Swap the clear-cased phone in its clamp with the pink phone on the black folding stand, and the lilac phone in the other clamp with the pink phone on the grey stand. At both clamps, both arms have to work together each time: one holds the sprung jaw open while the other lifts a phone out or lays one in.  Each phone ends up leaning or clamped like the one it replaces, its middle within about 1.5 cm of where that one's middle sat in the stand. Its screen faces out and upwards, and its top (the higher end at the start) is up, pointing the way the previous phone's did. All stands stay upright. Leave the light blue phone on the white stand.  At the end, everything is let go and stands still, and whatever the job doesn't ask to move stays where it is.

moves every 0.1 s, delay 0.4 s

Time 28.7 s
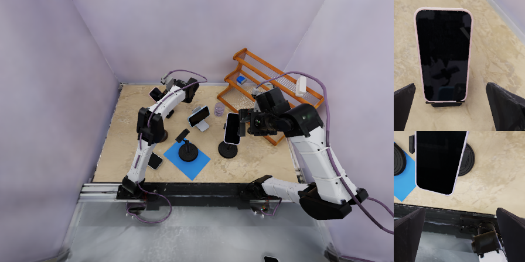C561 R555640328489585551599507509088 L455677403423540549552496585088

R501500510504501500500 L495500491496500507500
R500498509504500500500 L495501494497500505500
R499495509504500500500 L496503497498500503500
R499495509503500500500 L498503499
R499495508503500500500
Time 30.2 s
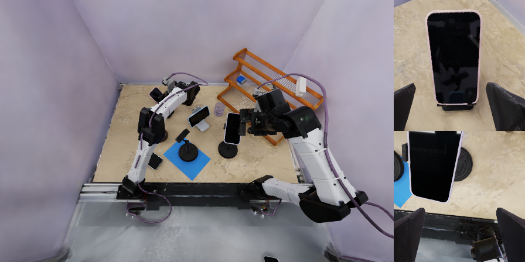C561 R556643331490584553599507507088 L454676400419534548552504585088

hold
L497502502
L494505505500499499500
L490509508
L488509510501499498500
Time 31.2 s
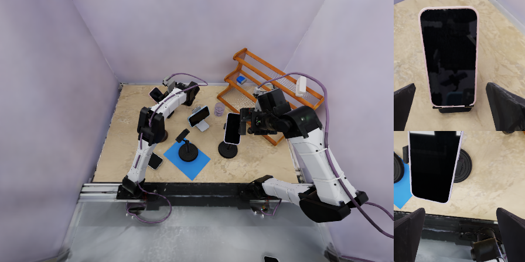C561 R557642331490583554599507507088 L452681402419534548552505585088

L492498505502500497500
L493495504502500496500
L494494504502500496500
L494493503503500496500
L496492503503500496500
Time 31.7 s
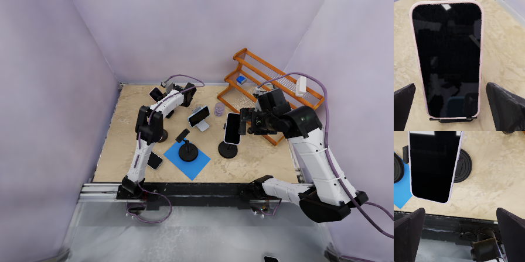C561 R557642331490583554599507507088 L449685404419534547552505585088

L496492502502500496500
L497491502502499496500
L497491501502499496500
L497491501502499496500
L497491501502499496500
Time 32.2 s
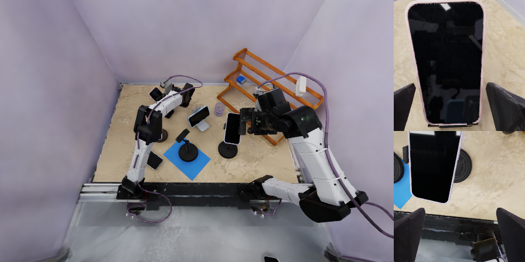C561 R557642331490583554599507507088 L448686405419534548552505585088

L498491501502499497500
L499491501502500497500
L500493500
L501497500
hold
L500505500
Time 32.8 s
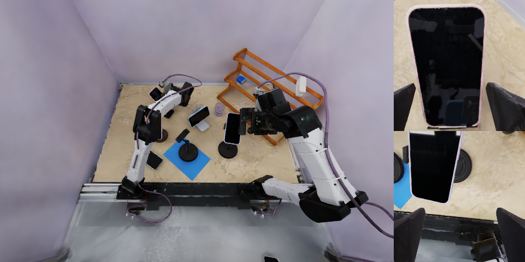C561 R557642331490583554599507507088 L447684405420535548552503585088

L500507500
L500507500
L500506499
L500505499
L500504499
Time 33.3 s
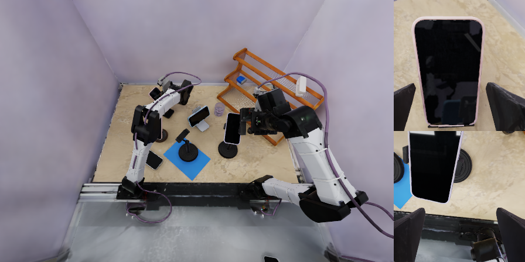C561 R557642331490583554599507507088 L447682405420536549552500585088

L500504500
L500503500
L500503500
L500503500499500501460
L500503500499500501460
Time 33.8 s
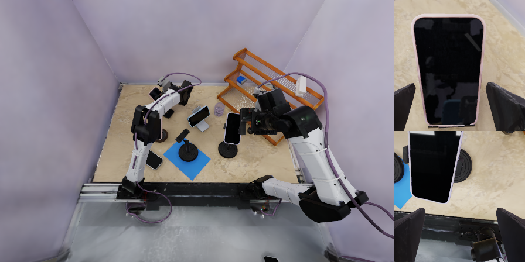C561 R557642331490583554599507507088 L447682405420536549552500585088

L500503500499500501460
L500503500500499500460
L500503500500499500460
L500503500500499500460
L500502501
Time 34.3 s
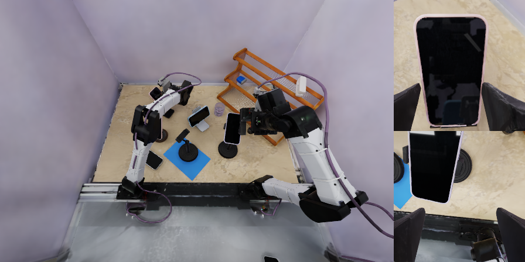C561 R557642331490583554599507507088 L447682405420536548552501585075

L500502501
L499499501
L497497501
L493489504501500501490
L489481506502500501490
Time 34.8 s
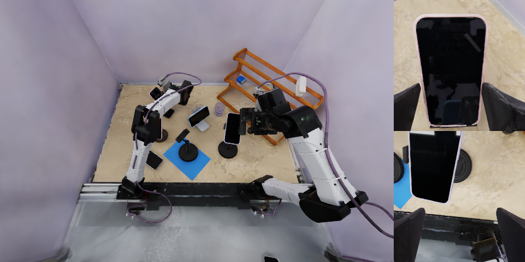C561 R557642331490583554599507507088 L447682405420536548552501585075

L486472508503499501490
L484463509504499501490
L491450503507499498490
L501439497509500495490
L517429485513502488490
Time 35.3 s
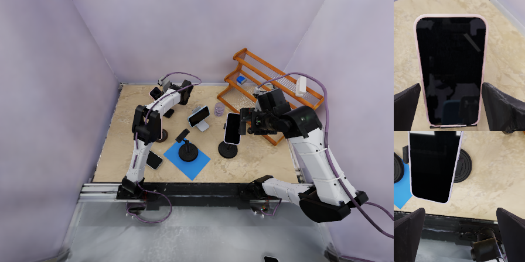C561 R557642331490583554600507507088 L447682406420536548552502585075

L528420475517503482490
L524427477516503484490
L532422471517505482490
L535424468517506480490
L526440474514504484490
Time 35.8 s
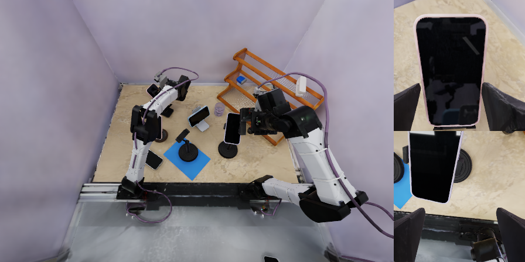C561 R557642331490583554600507507088 L446675405421540547551498586075

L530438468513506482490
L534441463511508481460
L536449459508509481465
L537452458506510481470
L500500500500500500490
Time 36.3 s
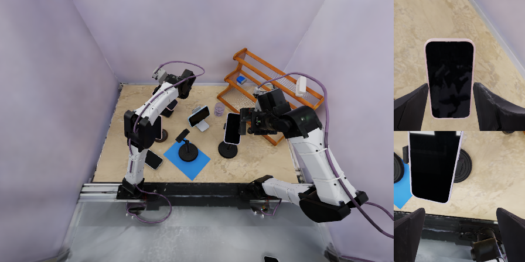C561 R557642331490583554600507507088 L457658397431545557553479582045

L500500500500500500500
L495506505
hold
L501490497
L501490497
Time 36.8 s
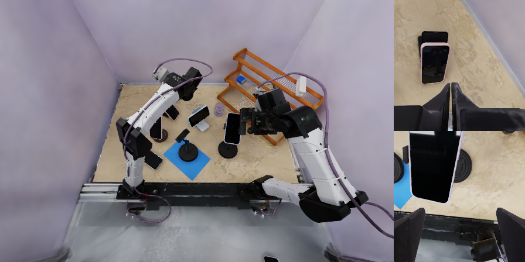C561 R557642331490583554600507507088 L467648389442550564555467576000

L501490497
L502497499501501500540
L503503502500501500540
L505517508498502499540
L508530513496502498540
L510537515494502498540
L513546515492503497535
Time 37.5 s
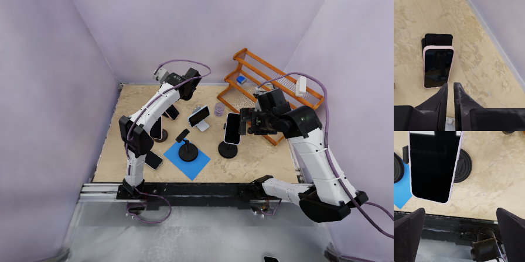C561 R557642331490583554600507507088 L466650390440551562555469578037

L512553515489503497512
L509553513489503497506
L503555508487502498500
L497556504485500499500
L495551501486500499500
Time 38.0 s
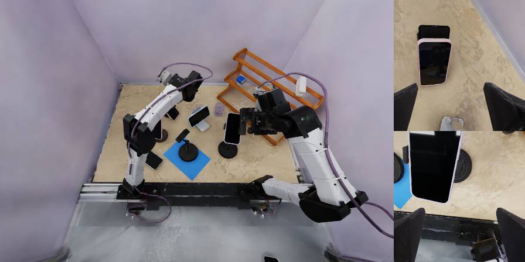C561 R557642331490583554600507507088 L469658392442553562556471578085

L490549498483497500500
L486544494482495501500
L486534494484495501500
L487529495486494501500
L488523495489495500500
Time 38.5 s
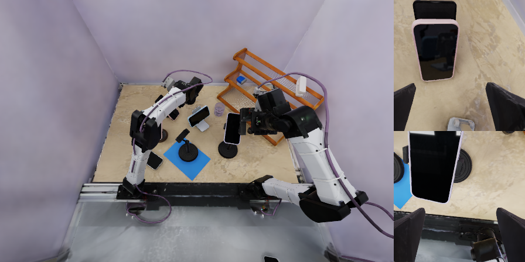C561 R557642331490583554600507507088 L470675394442561555556481580088

L491517497492495499500
L493518498493496499500
L496517500495497499500
L498516502496498499500
L498516501497498499500
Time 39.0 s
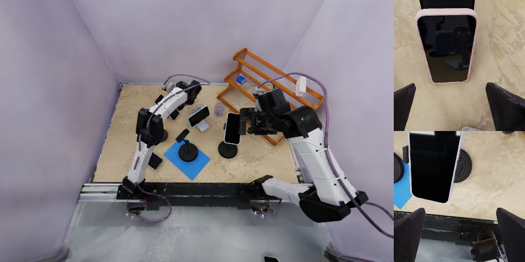C561 R557642331490583554600507507088 L466685394438566543553495585088

L498515502497498498500
L498514503498498498500
L499515505498498498500
L499514505498498498500
L498512504499498498500
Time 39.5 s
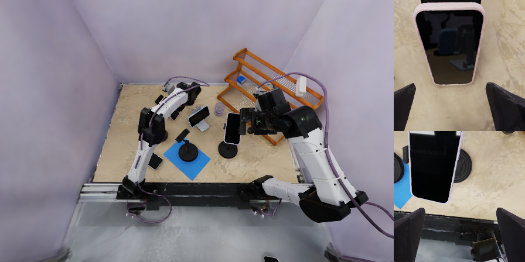C561 R557642331490583554600507507088 L466689394437567539552499585088

L498509503499498497500
L498506503500498497500
L497506502499498497500
L497506502499498498500
L497506501
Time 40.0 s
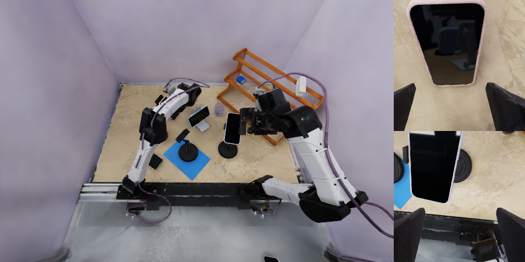C561 R557642331490583554600507507088 L466692394437567538552500585088

L498505501
L501504500
L502504500
L501502500
hold
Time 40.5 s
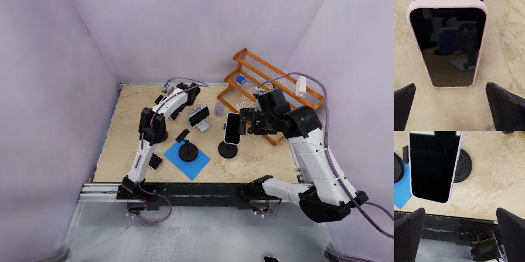C561 R557642331490583554600507507088 L465692395437568537550499586088

L501497501
L501497501
L501497501
L501497501
L501497501
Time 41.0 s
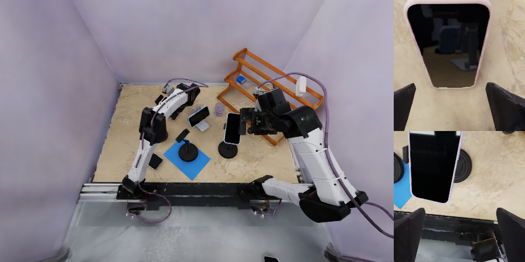C561 R557642331490583554600507507088 L465694395437569536550500587088

L501498501
L501498500
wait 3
L498501501
L496504502499499500500
L492509503
L489512503
L487515504497499500500
L487515501496499501500
L488513501496500501500
L490514500496500501500
L490516499495501502500
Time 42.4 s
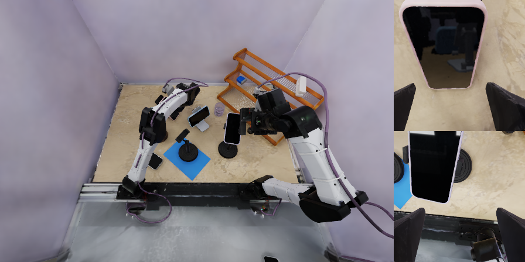C561 R557642331490583554600507507088 L465694396438569537549498587088

L489516498495501502500
L488517498494501502500
L488517497494501502500
L491514498495501502500
L492513497495501502500
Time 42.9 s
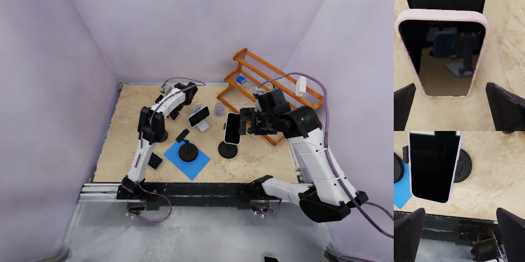C561 R557642331490583554600507507088 L462695398438569537548496588088

L492513497496501501500
L492513497496501501500
L492513497496500501500
L492510497496500501500
L494507498497500501500
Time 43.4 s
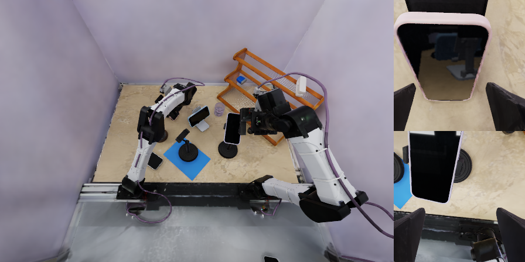C561 R557642331490583554600507507088 L461696398437569537548497587088

L497505497497500501500
L500504496
L502503497
L502503498
L502502498
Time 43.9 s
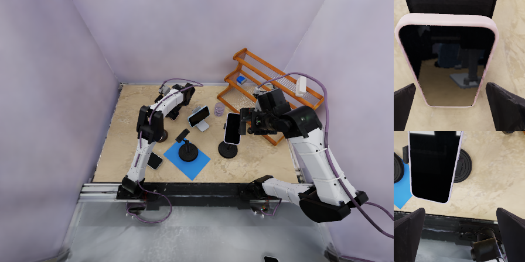C561 R557642331490583554600507507088 L459699398437569535548499588088

L502501499
L502498499
L501497499
L501497500
L500497501
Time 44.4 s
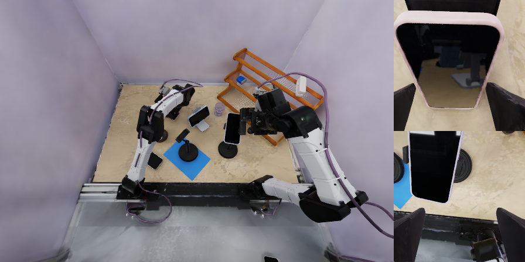C561 R557642331490583554600507507088 L459700398437569534548501588088

L500497501
L500497502
L501497501
L501497501
hold
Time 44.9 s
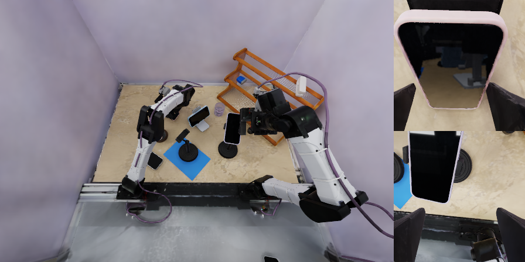C561 R557642331490583554600507507088 L459700398436569534548502588088

hold
hold
L500499501501500500460
L500499501501500500460
L500499501501500500460
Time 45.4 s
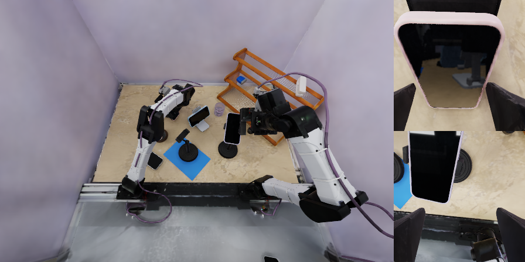C561 R557642331490583554600507507088 L459700398436569534548501588088

L500499501501500500460
L500499501501500500460
L500499501501500500460
hold
hold
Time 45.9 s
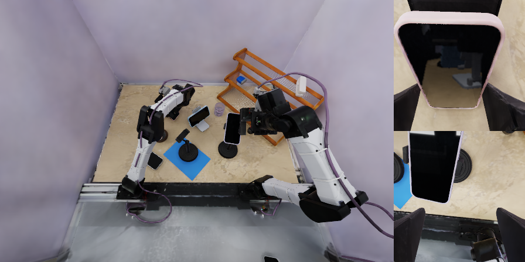C561 R557642331490583554600507507088 L459700398436569534548502588075

L500497500
L500494500
L502488499502500501490
L505481499
L506471497503500501490
L507462496504500501490
L507457493504500500490
L505454490502500500490
L508449498507502494490
L511446507511504488490
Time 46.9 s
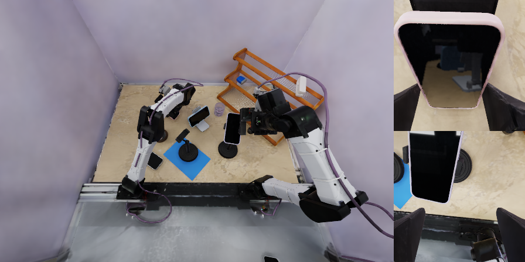C561 R557642331490583554600507507088 L460697398437569534548501588075

L511446513514506482490
L510443519516509478490
L500441521515511476490
L486441523514513475490
L472448519510512479490
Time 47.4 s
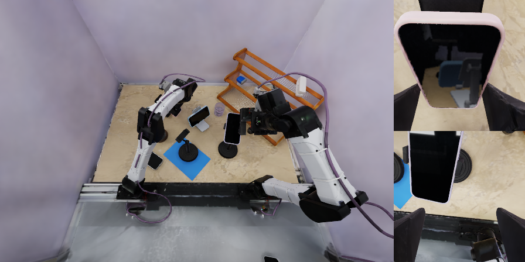C561 R557642331490583554600507507088 L464686397442572539550494586075

L466455514507512483490
L469460510505512487490
L471468506503513490490
L469472503501512491490
L466473502501512492490
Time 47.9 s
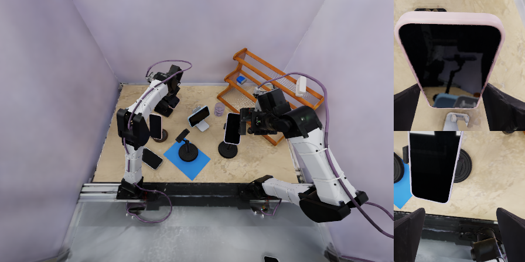C561 R557642331490583554600507507088 L458672400463579549553474581075

L476475502503510494490
L475474500502510495490
L474473498502510496490
L467472497501510496490
L459474496501510497490
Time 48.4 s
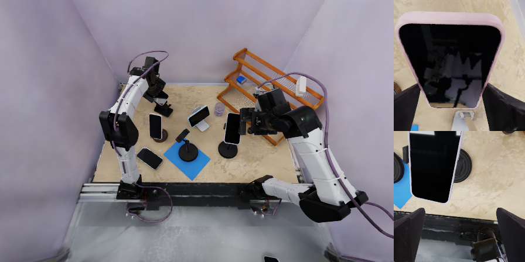C561 R557642331490583554600507507088 L441667402476585548556472578075

L456478494500509498490
L459486492498510498490
L466493488496511498490
L469499487494511497490
L471507486493511497490
